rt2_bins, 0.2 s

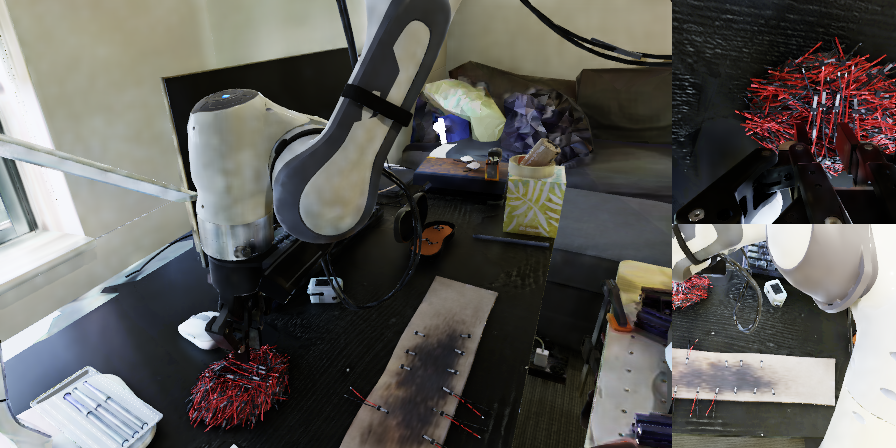R 552 257 64, 7 0 -100, -17 98 -1, 26. Camera 158 611 497, 50 -75 -44, -84 -54 -5

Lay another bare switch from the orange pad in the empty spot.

0 128 128 127 128 128 128 181
